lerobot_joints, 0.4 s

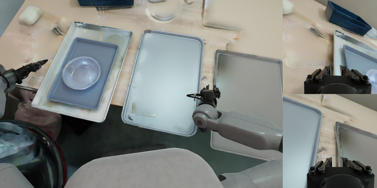R joints 43 9 -111 123 96 -2 69, 467 -469 61, 67 -48 -57, -30 -87 38, 25. L joints -15 -44 77 -28 -105 17 49, 742 427 69, 73 -53 -44, -31 -83 47, 26. Camera 101 -40 926, 39 -5 -92, -13 -99 0
{"right_j1.pos": 42.8, "right_j2.pos": 9.0, "right_j3.pos": -111.2, "right_j4.pos": 123.4, "right_j5.pos": 96.0, "right_j6.pos": -2.2, "right_j7.pos": 68.9, "right_grip.pos": 28, "left_j1.pos": -14.8, "left_j2.pos": -43.5, "left_j3.pos": 76.7, "left_j4.pos": -27.9, "left_j5.pos": -105.4, "left_j6.pos": 17.1, "left_j7.pos": 48.8, "left_grip.pos": 29}

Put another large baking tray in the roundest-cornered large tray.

{"right_j1.pos": 43.0, "right_j2.pos": 7.0, "right_j3.pos": -111.9, "right_j4.pos": 123.0, "right_j5.pos": 94.5, "right_j6.pos": -3.3, "right_j7.pos": 68.1, "right_grip.pos": 28, "left_j1.pos": -14.8, "left_j2.pos": -43.5, "left_j3.pos": 76.7, "left_j4.pos": -27.9, "left_j5.pos": -105.4, "left_j6.pos": 17.1, "left_j7.pos": 48.8, "left_grip.pos": 28}
